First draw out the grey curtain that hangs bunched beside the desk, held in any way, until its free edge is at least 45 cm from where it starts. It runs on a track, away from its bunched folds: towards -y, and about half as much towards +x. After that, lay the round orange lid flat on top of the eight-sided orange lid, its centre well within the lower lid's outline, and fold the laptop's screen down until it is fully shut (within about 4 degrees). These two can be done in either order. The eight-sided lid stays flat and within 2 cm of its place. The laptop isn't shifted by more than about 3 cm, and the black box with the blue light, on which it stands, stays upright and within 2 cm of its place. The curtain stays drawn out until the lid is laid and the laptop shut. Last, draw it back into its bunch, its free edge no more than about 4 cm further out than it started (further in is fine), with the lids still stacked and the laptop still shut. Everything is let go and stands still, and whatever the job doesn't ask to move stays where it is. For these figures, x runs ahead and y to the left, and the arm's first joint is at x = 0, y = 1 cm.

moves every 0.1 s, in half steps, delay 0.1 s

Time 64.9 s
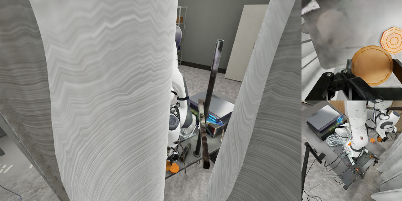C533 R518688375498599514598499521067e509531436

R504506503
hold
hold
R498496496
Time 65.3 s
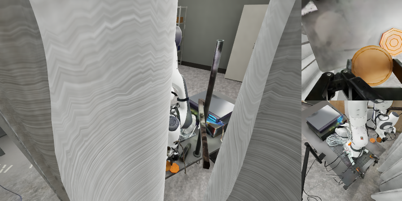C533 R519690376498599514598499520067e509531434

R498496496
R499496498
R499496498
R499496498
R499496498
R499496498
R507510505500510500490
R516522515500520500490
R527540525500532500490
R538558537502540499490
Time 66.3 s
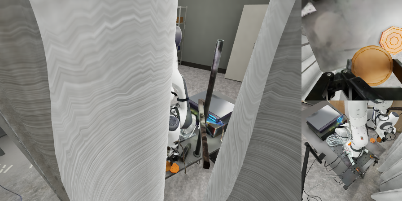C533 R519690375498599514599500517067e509531434

R545572547504546498490
R549576552505548497490
R556572546505540496490
R560564542505532496490
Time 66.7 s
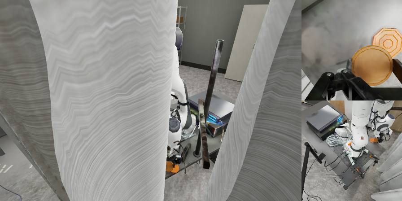C533 R524698380500599513600501494067e509533424

R559554536504520498490
R557546530504510498490
R541540520
R525538510
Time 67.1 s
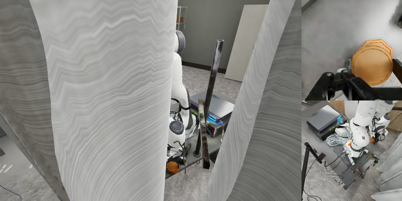C533 R532705385502599513599500484067e510537414

R512530503
R505524502
R504516503
R504512503
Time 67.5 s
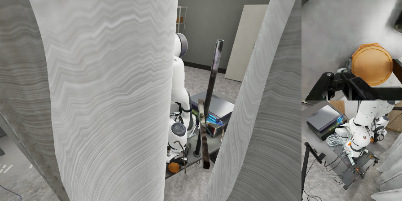C533 R534708385503599514599500484067e512539409

R504510503502502499515
R502508504502502499515
R502508504502502499515
R502506504502502499512
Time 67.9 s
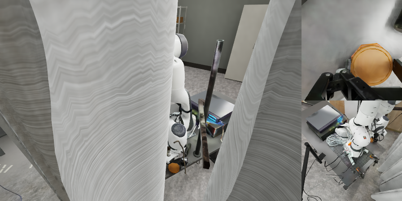C533 R534708385503599514599500484070e512540408

R501504502
hold
hold
hold
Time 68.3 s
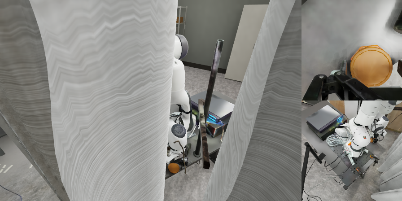C533 R534709386503599515599499483082e512540407

hold
hold
hold
R500482500
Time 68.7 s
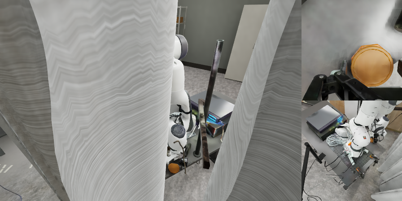C533 R534709386503599515598499482082e512540407

R500464500
R484450490
R464438482
R448438476498498505506
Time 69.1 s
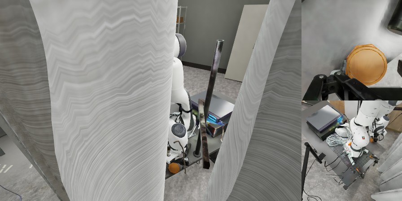C533 R536707385505599515598498482082e510539409

R444444476498496505505
R456458488498496505505
R473472500
R485482510
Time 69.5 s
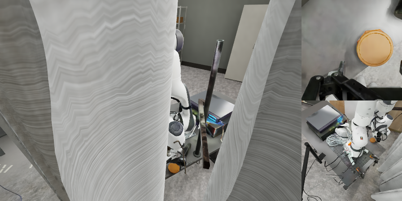C533 R530701380504599514598499482087e508535417

R489488514
R490488516
R491488513
R491488509
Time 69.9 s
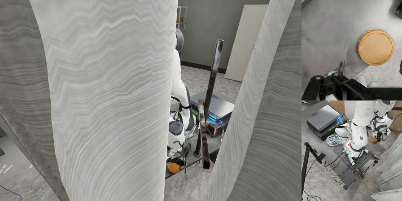C533 R529700380503599514598499482087e509535419

R494490505
R496492502
R501496502
hold
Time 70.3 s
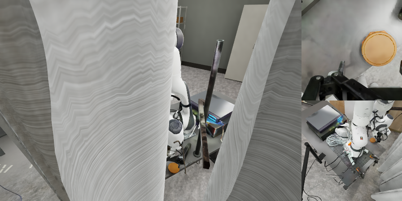C533 R528699381502599514599500483087e509534422

R504502500
R504504500
R502504499
hold
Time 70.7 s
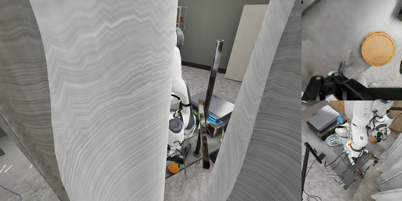C533 R528699381502599514599500484087e509534423

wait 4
R482498486
R462492472504502498500
R425480452
R397468434
R369454430501506502500
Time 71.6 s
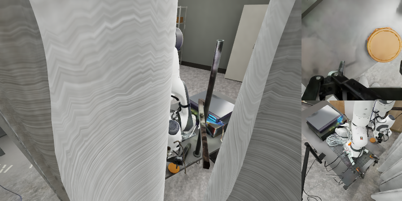C533 R523698379503599515598499482087e508534423

R351442436497508504500
R335430458492516506500
R325420478486522509500
R317414502484528512500
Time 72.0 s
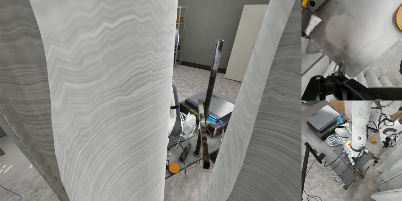C533 R503692370505599514597498475087e504532427

R315410521482532513500
R318406541480534514500
R321404553479534517500
R328400563477532518500
